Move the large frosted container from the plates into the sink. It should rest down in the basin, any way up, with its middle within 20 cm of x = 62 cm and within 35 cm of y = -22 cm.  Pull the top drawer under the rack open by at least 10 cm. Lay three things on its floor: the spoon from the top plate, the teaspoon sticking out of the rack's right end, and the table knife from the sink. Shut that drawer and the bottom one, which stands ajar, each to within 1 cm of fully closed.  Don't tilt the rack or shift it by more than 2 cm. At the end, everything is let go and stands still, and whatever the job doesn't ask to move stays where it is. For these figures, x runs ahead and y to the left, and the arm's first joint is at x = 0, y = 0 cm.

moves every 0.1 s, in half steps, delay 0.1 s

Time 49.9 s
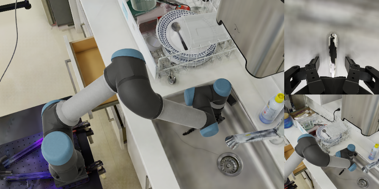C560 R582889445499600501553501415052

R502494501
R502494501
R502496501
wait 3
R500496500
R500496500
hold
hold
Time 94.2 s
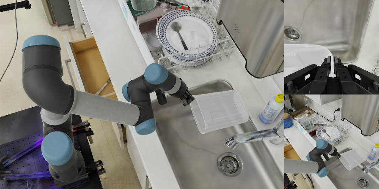C560 R551826436555583513477500597006

R501532496
R499532496
R502534494
R500534494
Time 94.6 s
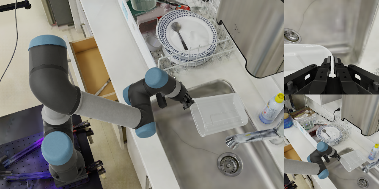C560 R551831435555583513477500597006

R502536494
R499536496500502500494
R501534496
R499532496
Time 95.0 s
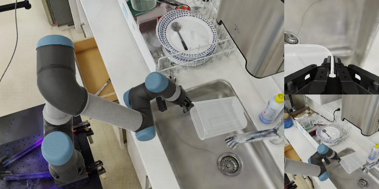C560 R551838434555583512478500598006

R501532496
R501534498
R501534498
R499534498
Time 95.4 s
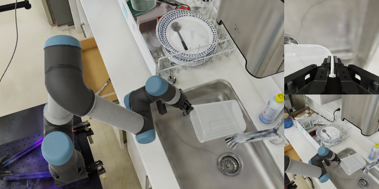C560 R552843434555583512478500598006

R499534498
R499536498
R501536498
R501532498
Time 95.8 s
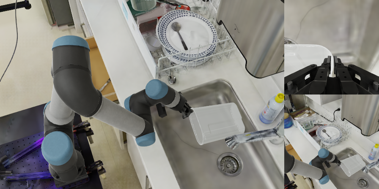C560 R552849434555583512478500598006

R501532498
R498532499
R498534499
R498534499
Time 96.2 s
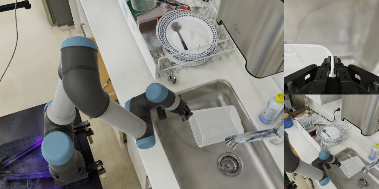C560 R552854433555583512478500598006

R498534499
R498536499
R500534500
R500532500
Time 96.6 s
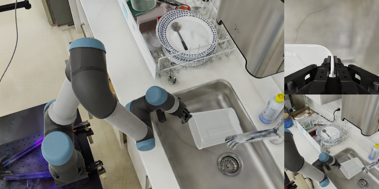C560 R552860433555583512478500598006

R500520500
R498518499
R498518499
R500522500
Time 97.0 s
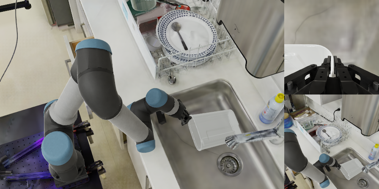C560 R552865433555583512478500598006

R500520500
R500518500
R500516500
R500514500
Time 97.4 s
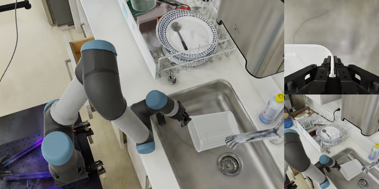C560 R552868433555583512478500598006

R500512500
R500512500
R500510500
R500510500
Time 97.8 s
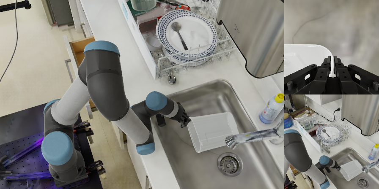C560 R552870433555583512478500598006

R502508501
R502508501
R502506501
R500506500
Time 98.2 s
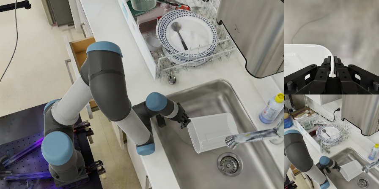C560 R552872433555583512478500598006

R500506500
R500506500
R500504500
R500504500
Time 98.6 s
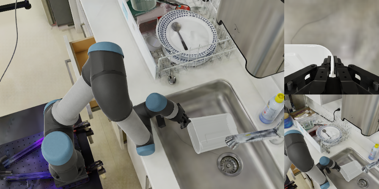C560 R552873433555583512478500598006

R500504500
R502506501
R502506501
R502506501
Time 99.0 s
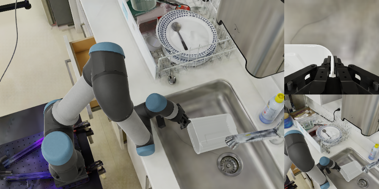C560 R552874433555583512478500598006

R499504502
R500504500
R500502500500500500540
R500500500500500500540
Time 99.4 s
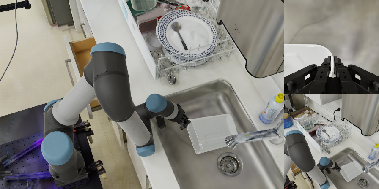C560 R552875433555583512478500598006

R499500502500500500540
R501498502500500500529
R501498502500500500517
hold
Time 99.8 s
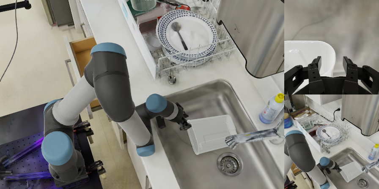C560 R552875433555583512478500598046

hold
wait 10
R483476495
R467452491
R461438491
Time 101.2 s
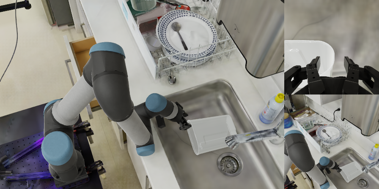C560 R550871433555583512478500598049

R470444496
R477422508
R478396519
R480386526
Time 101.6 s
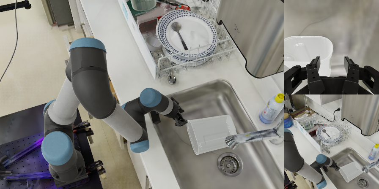C560 R545860433555583512478500598049

R483398524499496502500
R486422529497484503500
R486432534495472503500
R487452538493462504500
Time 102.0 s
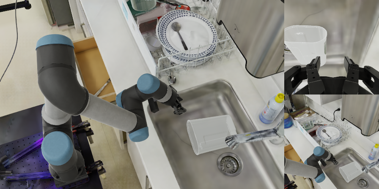C560 R542841439552584515471501596049

R489462539493458504500
R490476535492458506500
R491482533495460505500
R494488523495472505500
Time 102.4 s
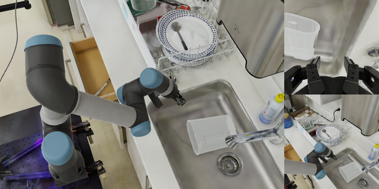C560 R540835446544586523447504585049

R495490524495470503500
R495492526495466505500
R497494520497472503500
R497494520495472505500
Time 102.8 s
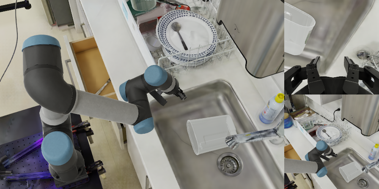C560 R539834450538588528433505574049

R496496522495468505500
R494494529492456506500
R493498531492456506500
R494498529492458506500
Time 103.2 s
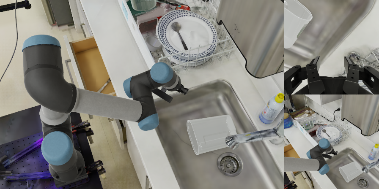C560 R538832454527591532417506555049

R494500529495460505500
R495502519497472503500
R495504519497474503500
R495504517495476505500
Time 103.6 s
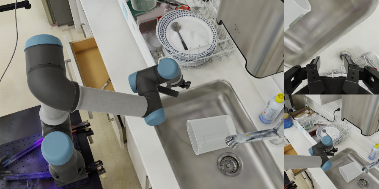C560 R537832458519592534408505538049

R496502522495472505500
R498502514497482503500
R497504512497484503500
R497504512497484503500
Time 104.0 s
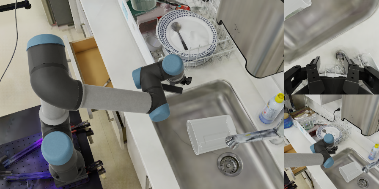C560 R536831461513593533403504526049

R496504513497480503500
R498504514497482503500
R497504512497484503500
R499502510497486503500
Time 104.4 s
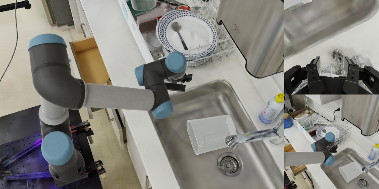C560 R536831464507594532401503514049

R498504508498486501500
R500504508498488501500
R498504508498488501500
R498504508499490504500
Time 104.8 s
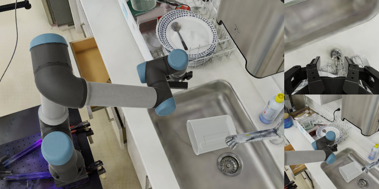C560 R536831465504595531400503506049

R498504508499490504500
R498506506499492502500
R500504506498492501500
R498504506498492501500
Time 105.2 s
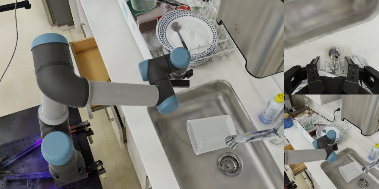C560 R535831466502595531400502501049

R498504506498492501500
R498506506499492502500
R498506506499492502500
R498504506499492502500
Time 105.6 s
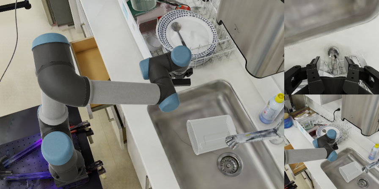C560 R535831467500595530400501496049

R498504506499492502500
R500504506498492501500
R501506504498494501500
R499506502
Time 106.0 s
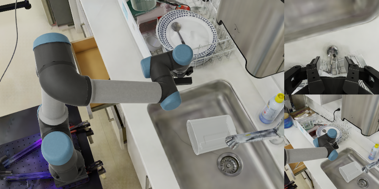C560 R535831468498596529400501491049

R500506500
R500504500
R500504500
hold
hold
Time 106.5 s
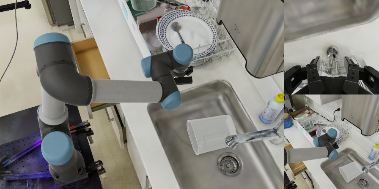C560 R535831468498596529400500491049

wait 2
R501512504
R499522510
R498532514
R496532513
R497532512
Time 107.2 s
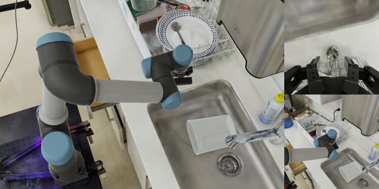C560 R535835470498596529400500491049

R497530512
R497530510
R495528509
R496526507
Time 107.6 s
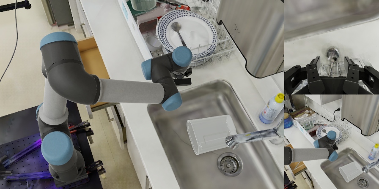C560 R535840471498596529400500491049

R496522507
R496520505
R496518505
R496518505
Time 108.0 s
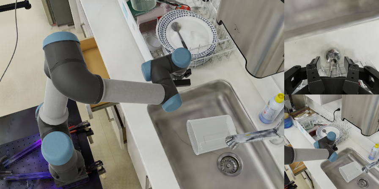C560 R534843473498596529400500491049

R496516505
R497512503
R498512501
R498512501
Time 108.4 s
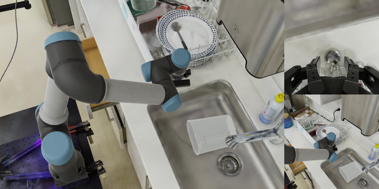C560 R534845474497596529400500491049

R498512501
R497510503
R498510501
R498510501
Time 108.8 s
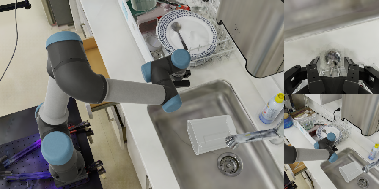C560 R534847474497596529400500491049

R498510501
R498510501
R496510501
R496510499
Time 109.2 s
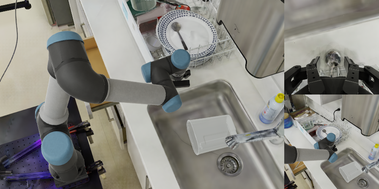C560 R534848475497596529400500491049

R498508499
R498508499
R498508501
R498508501
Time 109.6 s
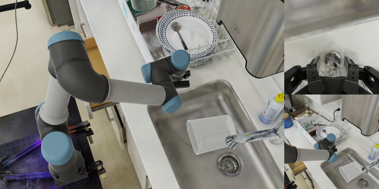C560 R534849475497596529400500491049

R498508501
R498508499
R498508499
R498506499
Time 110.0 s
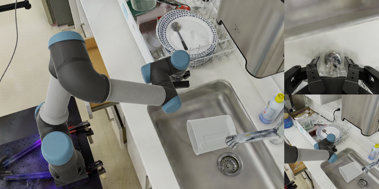C560 R534850475497596529400500491049

R498504499
hold
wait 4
R500500500500500500460
R500500500500500500460
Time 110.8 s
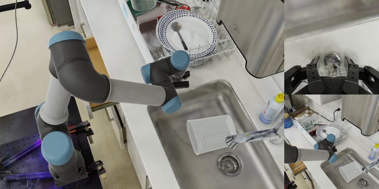C560 R534850475497596529400500491046

R500500500500500500460
R500500500500500500467
R500500500500500500467
R500500500500500500467
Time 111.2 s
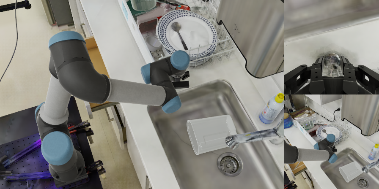C560 R534850475497596529400500491033

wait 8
R499500487
R500500477
R501498467
R503496466
R504494464
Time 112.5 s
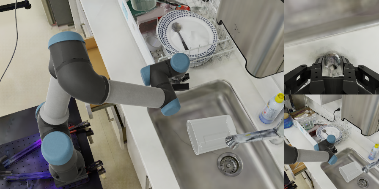C560 R534851472497596529400500490033

R503496474
R503494474
R502494471
R504492464
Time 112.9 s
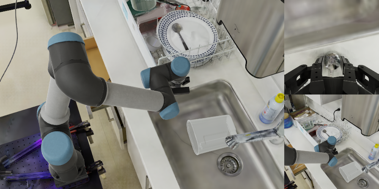C560 R534851466497596529400500490033

R504492464
R504492464
R502492463
R504492464
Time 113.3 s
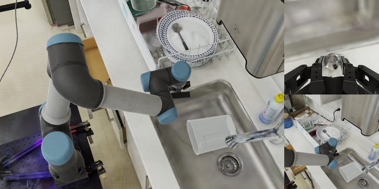C560 R534850461497596529400500490033

R503492466
R503490466
R503488466
R503486466
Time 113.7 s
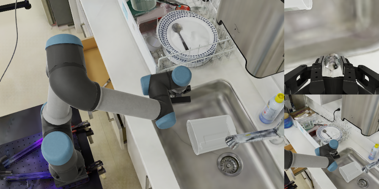C560 R534849454497596529400500490033

R503486466
R501488473
R501476461
R500462446
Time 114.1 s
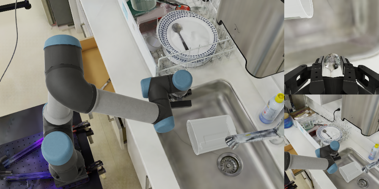C560 R534848449497596529400500490033

R494462446
R488474461
R484484475
R481486478
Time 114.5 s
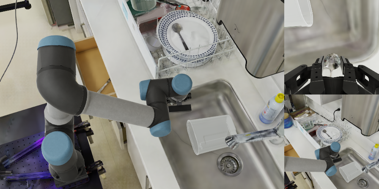C560 R533843442497596529400500490033

R476490481
R471492484
R472492482
R472492482
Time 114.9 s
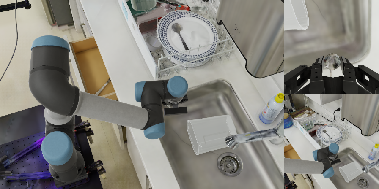C560 R528842439497596529400500490033

R472492482
R471492484
R473492484
R473492484
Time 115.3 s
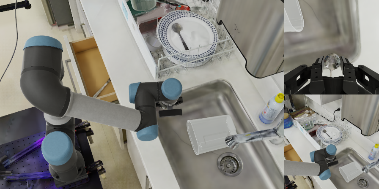C560 R522842436497596529400500490033

R473492484
R471492486
R471492486
R471492486
